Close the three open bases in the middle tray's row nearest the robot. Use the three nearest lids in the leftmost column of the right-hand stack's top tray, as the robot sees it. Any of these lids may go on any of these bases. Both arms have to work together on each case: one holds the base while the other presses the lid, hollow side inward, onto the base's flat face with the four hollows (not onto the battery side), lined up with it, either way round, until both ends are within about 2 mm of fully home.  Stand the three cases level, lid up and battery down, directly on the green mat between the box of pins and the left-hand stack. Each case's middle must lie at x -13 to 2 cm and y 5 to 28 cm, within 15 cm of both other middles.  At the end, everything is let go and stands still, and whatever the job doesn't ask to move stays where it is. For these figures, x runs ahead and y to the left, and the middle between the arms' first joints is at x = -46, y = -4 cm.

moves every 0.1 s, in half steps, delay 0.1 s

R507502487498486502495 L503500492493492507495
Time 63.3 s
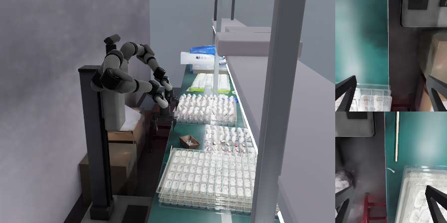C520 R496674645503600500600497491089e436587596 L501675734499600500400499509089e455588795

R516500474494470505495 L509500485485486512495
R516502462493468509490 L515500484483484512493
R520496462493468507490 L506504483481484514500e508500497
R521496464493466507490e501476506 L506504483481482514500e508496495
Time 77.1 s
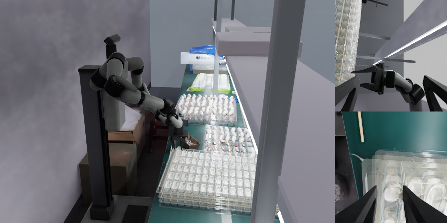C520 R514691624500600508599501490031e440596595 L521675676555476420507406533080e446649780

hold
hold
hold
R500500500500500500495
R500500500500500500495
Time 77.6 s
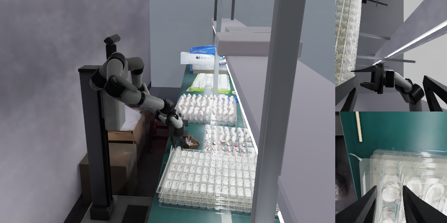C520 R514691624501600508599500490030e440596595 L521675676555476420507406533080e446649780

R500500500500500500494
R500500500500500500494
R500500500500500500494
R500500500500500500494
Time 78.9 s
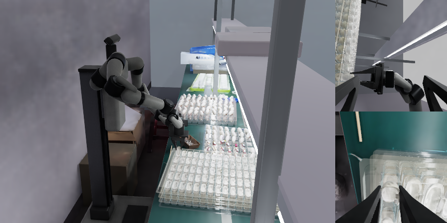C520 R514691624501600508600500490021e440595595 L520676674556475421507406534080e445651778

R498468500 L484514479491492507500
R501452512502500500500 L486514481491492507500e469532475
R502444522504502500500 L486514481491490507500e467532473
R510452543516504498500 L486516481491490507500
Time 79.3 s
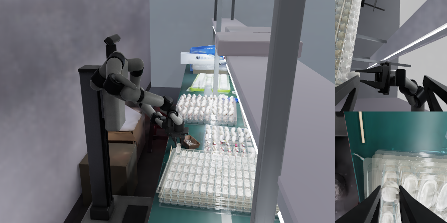C520 R514686625501600509600500490021e439593595 L517677670560474425510409540080e442655775

R520462558526508497500 L488514481493492507500
R523474566528508495500 L486514481493492507500
R521478574530506495500 L488516483493490507500e471524473
R509490553522502498500 L493512491494494505500e476520478
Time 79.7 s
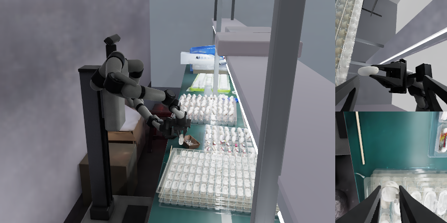C520 R519678638506596528599499484021e440593595 L514679665565473430512412545080e437660769

R511490545520504498500 L501508492494494505500
R513486549522506498500 L511504493496494502500
R513486549520504498500 L511500491496494502500
R507492531512502499500 L506504497498494502500
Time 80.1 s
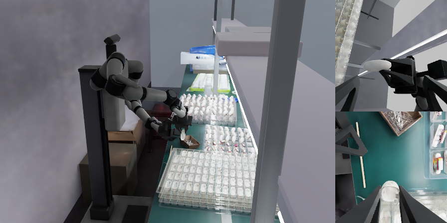C520 R522676647508591540598500481021e441595595 L515679663568471433512414549080e435662766

R507494525510502499500 L504506500498496504500
R507492525512502499500 L506506497498496504500
R507492527512502499500 L508504497e488510483
R504494522510502499500 L506506497498496502500e486510483
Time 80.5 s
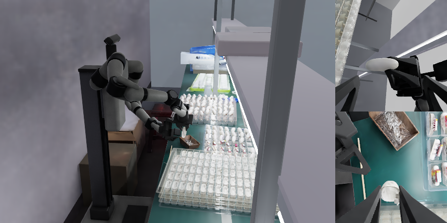C520 R523675651509588546598500480021e442597596 L516679662569471434512414550080e434663764

R504494518508502499500 L504506500
R504494516506502499500 L504502498
R503494514506502499500 L502504498498498502500
R503494514 L502504500
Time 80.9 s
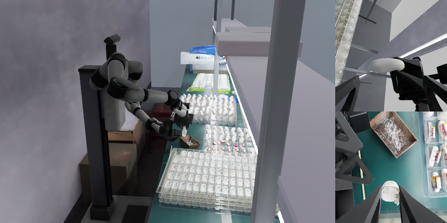C520 R524674654511586550598500478021e443598596 L517679661571471435512415551080e433664762

R503494512506500499500 L502504502
R503492514506500499500 L502506500
R503496508 L502506500e489506491
R502496504 L502506502e487506491
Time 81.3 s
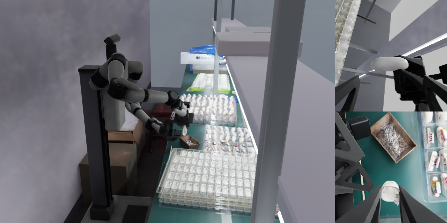C520 R524673656511585552598500479021e443599596 L517678661571470436512415552080e433665761

R500496504 L498508502
R500496502 L498506502
L500504502
L500504502
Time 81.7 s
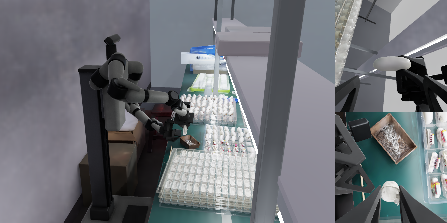C520 R524673657511585552598500479021e443599596 L517679661571471436512415552080e432665760

L500504502
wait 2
L513494491502500502500
L524488483506502501500
L521488488
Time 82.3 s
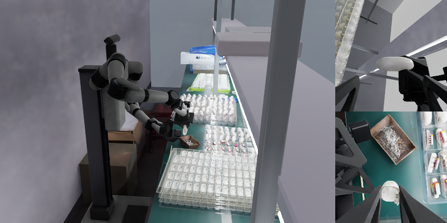C520 R525673657511584552598500479021e443599596 L518679659571473435514415550080e433665759

L521488490504500500500
L521494488
L521492488
L519492488
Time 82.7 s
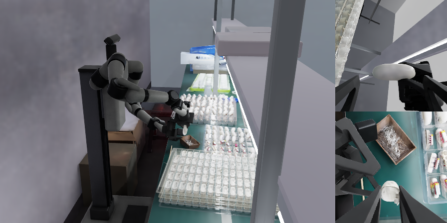C520 R525673657511584552598500479021e443599596 L522676657571474434513414548080e435666757

L515496490
L513496493
L512496495e499504486
L512498495e499506486
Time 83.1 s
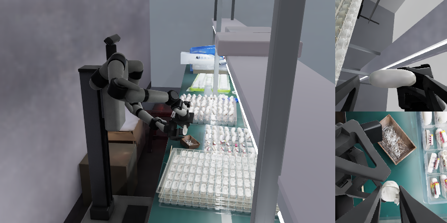C520 R525673657511584553598500479021e443599596 L524676656571474434514414548080e437666755

L509496493
L505500489
L503500494
L502500496
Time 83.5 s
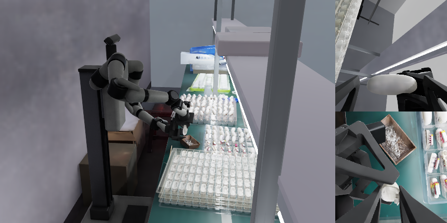C520 R525673657511584553598500479021e443599596 L526675655571474435514414549080e437667753

hold
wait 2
L502500498502502500495
L502498500502500500495
L500496500500500500491
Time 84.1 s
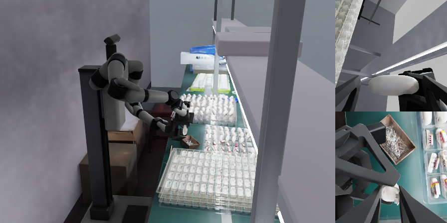C520 R525673657511584553598500479021e443599596 L526676654571475434514413548076e437667753

L500500502500500500491
L500500502500500500491
L500500500500500500491
L500500500500500500491
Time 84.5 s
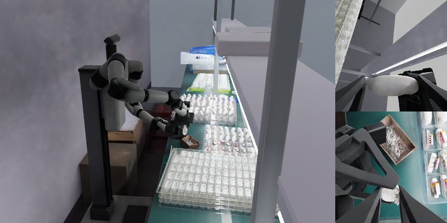C520 R525673657511584552598500478021e443599596 L526676654571475434514413548061e437667753

L502500502500500500491
L502500502500500500491
L500500500500500500495
L500498500500500500495
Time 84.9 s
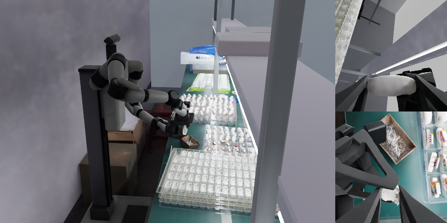C520 R524673656511584552598500478021e443599596 L526676654571475434514413548058e437667753

L500500500500500500495
L500500500500500500506
hold
hold
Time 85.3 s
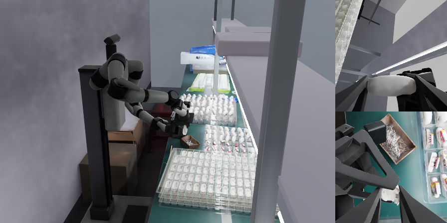C520 R524673656511584552598500478021e443599596 L526676654571475434514413548058e437667753

R500500500500500500525
R500500500500500500525
R500500500500500500515
hold
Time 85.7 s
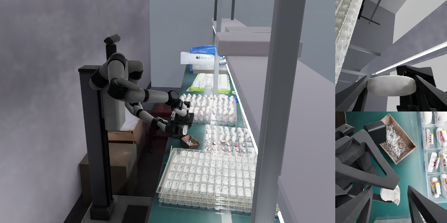C520 R524673656511584552598500478044e443599596 L526676654571475434514413548058e437667753

hold
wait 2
R497492494
R497482490
R498470480 L493502507
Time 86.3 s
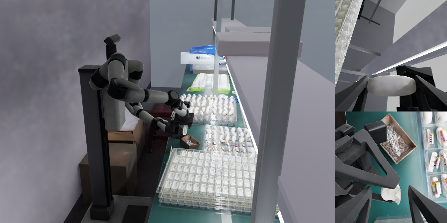C520 R524673656511584552597501478045e443598596 L526676654571475434514413548058e437667753

R498458478498496498500 L487506513
R509470493491486493500 L475508529502500498500
R516492515487476489500 L466514540504500496500
R519510534487470489500 L473504553507502487500
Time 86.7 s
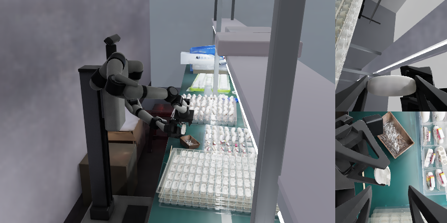C520 R525668654510587549599496486045e443596596 L522676659570475433513413547058e435665759

R522516536485468491500 L484494560510504483500
R519520534483468492500 L492486565512504479500
R522516538483468490500 L490484563512504477500
R522516538483468490500 L492482561514504477500
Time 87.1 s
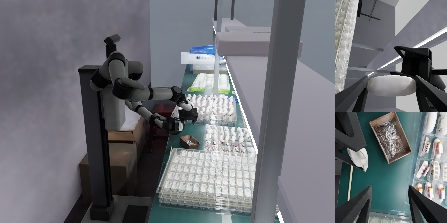C520 R530671661507591541599489509045e450600600 L520675671565471430502408539058e433661770

R522518536483468490500 L492480561514506477500
R520518536483468492500 L492480561514506475500
R522518536483468492500 L492482563514506475500
R522516536483466490500 L490482561514506477500
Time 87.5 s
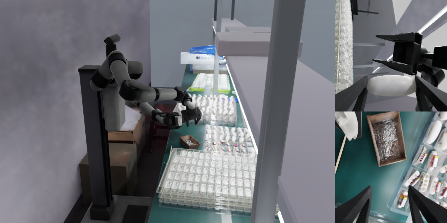C520 R534674666506595532595484529045e456603604 L519671682559469425489406531058e434654779

R522516536481468490500 L492482561514506477500
R521518534481468490500 L490482559512506477500
R522518536483468490500 L488484559514506477500
R520518536481468490500 L488484559514506479500
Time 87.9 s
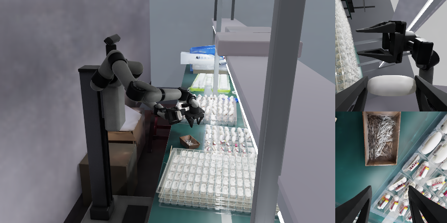C520 R540677673507597522584482551045e463606611 L519667695551466421474406523058e434645789

R519518534481468490500 L488488559514506479500
R522516536483468490500 L489490553514506479500
R523516534481468490500 L489490547514506479500
R521522526481468490500 L491494529512506477500
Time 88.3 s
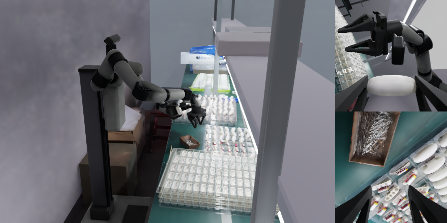C520 R545681680512599511567484572045e470608619 L517664708541468415458410514058e436635797

R520524522481468490500 L491500513512506477500
R523532508481468490500 L497500506512504479500
R524536504483468490500 L501496508512504477500
R524536502483468490500 L499498508512504477500
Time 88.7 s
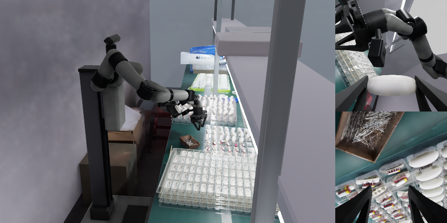C520 R550688682518598501548490587045e475610627 L516663709533470411445417508058e436632798

R522536504483468490500 L501498508514504477500
R521536506485472491500 L499496508512504477500
R517534506487476493500 L501496508510504479500
R511526505491482495500 L499498506509504485500
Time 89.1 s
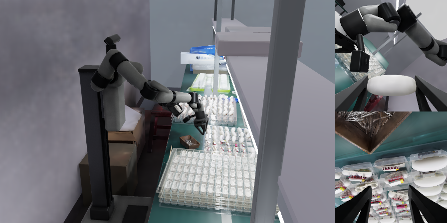C520 R555694681525597494530498595045e477611633 L516663710526473407433426503058e437631799

R506522503496490496500 L501498506507504489500
R506522501 L500496504505502489500
R504524500 L500498504503502492500
R500520502 L498500502503502494500
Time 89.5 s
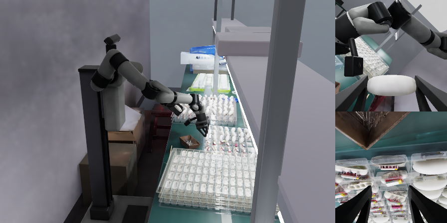C520 R557697681527596493527500596045e479612637 L516663711524475406429429501058e437631799

R504512502 L498500502503502494500
R504512502500496500500 L500498504501502494500
R504512500 L500496504501502494500
R502514502 L500498504503502494500
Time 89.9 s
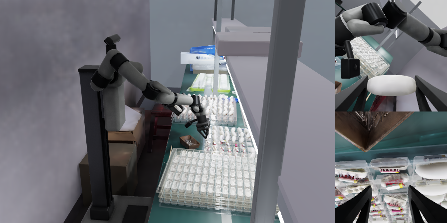C520 R558699681527596493525500597045e479613639 L516663711522476406427432500058e437631799

R502510504 L498498502501502494500
R500506504
R498504502
hold
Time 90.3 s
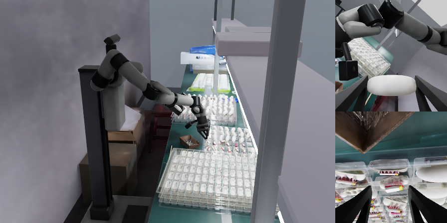C520 R558700681527596493525500597045e479614640 L516663711521476405426433500058e437630799

hold
R498504502
hold
hold
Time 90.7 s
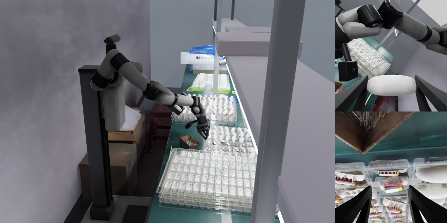C520 R558701681527596493525500597045e480614640 L516663712521476405425434500058e437630799

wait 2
R508516495
R513530493498502498500
R508526497
R505520506
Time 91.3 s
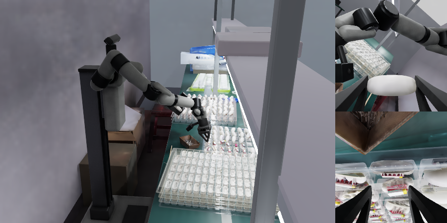C520 R560704679527596492525501597045e480615643 L516663712521476405425434500058e437630799

R512516503
R510516499
R504518504
R505512508
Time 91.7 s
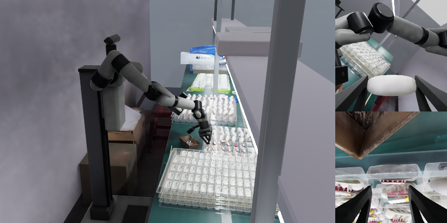C520 R562708679528596492526501597045e481616647 L516663712521476405425434500058e437630799

R505510506
R504510504
R504510502
R502510504
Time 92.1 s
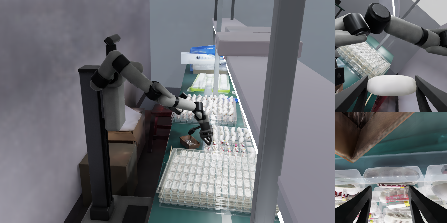C520 R563710679528596492525501597045e482617651 L516663712521476405425434500058e437630799

R504508504
R502506504502502500492
R502502502502502500492
R502500498500502500485
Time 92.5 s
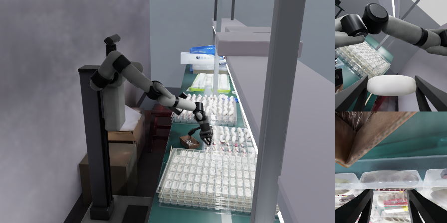C520 R563711680527596493525500597040e482617654 L516663712521476405425434500058e437630799

R502500498500502500485
R502502498500502500485
R500502496500502500485
R500502498500502500485
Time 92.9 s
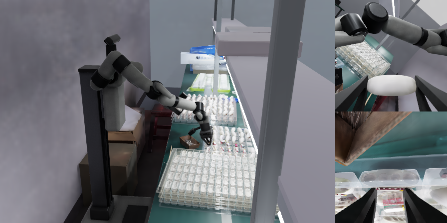C520 R563711680527596493525501597032e482617654 L516663712521476405425434500058e437630799

R502502498500502498492
R502502498500502498492
R500502498500502500492
hold
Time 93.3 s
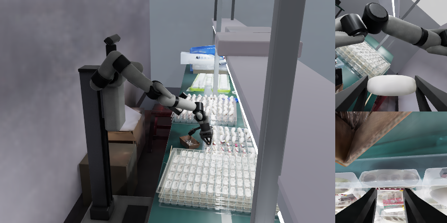C520 R563711680527596493525500597032e482617654 L516663712521476405425434500058e438630799

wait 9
R504492498500502500505 L501496492507502491500
R506484497 L502492484512502481500
R506470499 L506486479514504475500
R504464496 L506484475512504475500
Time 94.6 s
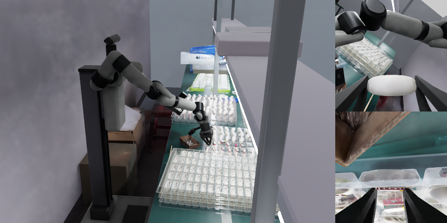C520 R563711680526596493526500597032e482617653 L515663710517480403420440498058e438631799

R507440491 L506484475512502475500
R505426491500502498500 L506484475512502475500
R499426490508510501500 L506484475512504475500
R492436483515520505500 L506484477512504475500
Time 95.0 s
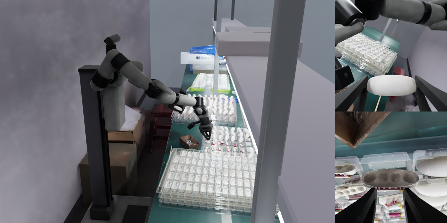C520 R562698682525597498529495596032e481612643 L516661705509488401409458497058e439632797

R480456476519524506500 L506484475512502475500
R471470471521524508500 L506484475512502475500
R462482462521524510500 L504484476512504475500
R458488460521524510500 L506484475512504475500
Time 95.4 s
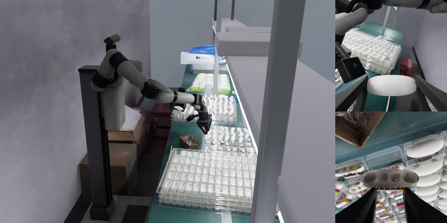C520 R557690679521597511545480587032e476610630 L516659701504497400403476497058e441633796

R454492462521524512500 L506484475512502475500
R452494467523524512500 L504482476512502475500
R453494469525524510500 L502484476512504477500
R453494469525524510500 L504484476512504477500
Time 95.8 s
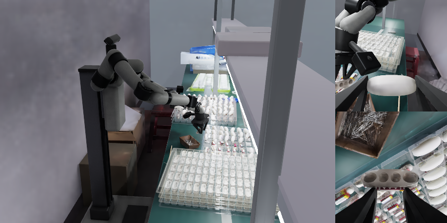C520 R548687674517595526560469574032e468608617 L517658697502506400400493498058e443633796

R455494468523526512500 L503484474512504475500
R453494469523526512500 L503484474512504475500
R453492471525524512500 L504484476512504477500
R453494471525524512500 L504484476512502475500
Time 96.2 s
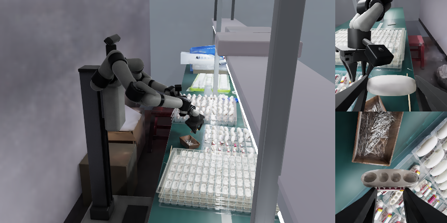C520 R541685669516591538572463558032e461606609 L517656693500514401400509502058e445633795

R453494469525524510500 L503486474512502475500
R451492473525524510500 L503486474510504477500e520488496
R451494471525526512500 L503486474510504479500e522488496
R453494471525524512500 L505484473510502477500
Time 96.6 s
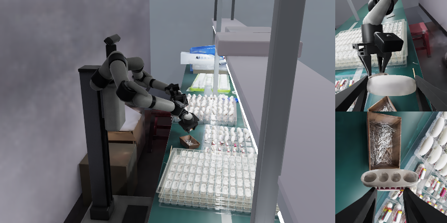C520 R532682665519583553583458537032e451603601 L517655689499523403403525507058e448633794

R453492473525524512500 L502492458505500485500
R451492475525524512500 L496498444
R465486491523520510500 L497502446
R480486502519516508500 L502498456e520510478
